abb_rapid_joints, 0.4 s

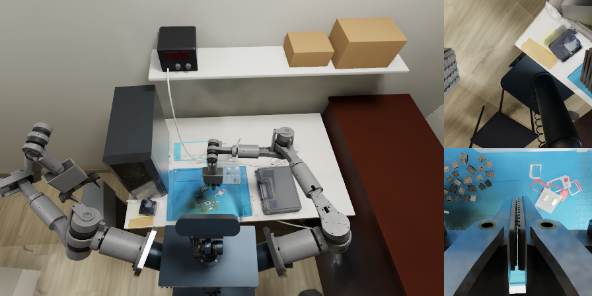R joints -10 94 19 -72 75 87 87, 332 2 61, 0 0 -100, 0 -100 0, 0. L joints 29 29 77 114 -137 -143 48, 199 502 325, -4 -3 -100, 68 -73 0, 81. Camera -134 -25 1243, 51 -1 -86, 0 -100 2
T_ROB_R: MoveAbsJ [-10.1,94.5,19.3,-72.4,74.7,86.9,87.0], vmax, fine, tool0;
T_ROB_R: g_MoveTo 0.4;
T_ROB_L: MoveAbsJ [29.1,28.9,77.2,114.2,-136.6,-143.2,47.8], vmax, fine, tool0;
T_ROB_L: g_MoveTo 80.6;

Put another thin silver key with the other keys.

T_ROB_R: MoveAbsJ [-10.3,88.6,18.0,-69.7,77.5,84.1,79.0], vmax, fine, tool0;
T_ROB_R: g_MoveTo 0.0;
